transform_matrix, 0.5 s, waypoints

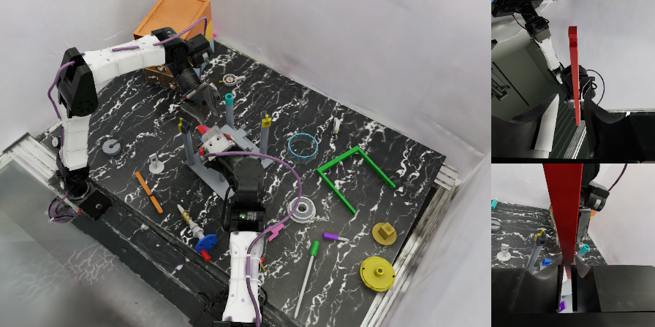R 240 -39 331, 38 92 7, 82 -37 44, 10. L 295 30 281, -25 -89 -38, 79 -42 46, 34. Camera -167 -423 1105, 42 31 -85, 60 -80 1
right matrix: -0.433 0.818 0.378 0.240 0.110 -0.368 0.923 -0.039 0.895 0.441 0.069 0.331; gripper: 0.010
left matrix: 0.565 0.786 -0.252 0.295 0.186 -0.418 -0.889 0.030 -0.804 0.455 -0.382 0.281; gripper: 0.034

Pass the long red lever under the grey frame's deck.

right matrix: -0.438 0.818 0.373 0.241 0.103 -0.367 0.925 -0.040 0.893 0.444 0.077 0.334; gripper: 0.000
left matrix: 0.523 0.814 -0.253 0.290 0.162 -0.387 -0.908 0.021 -0.837 0.434 -0.334 0.296
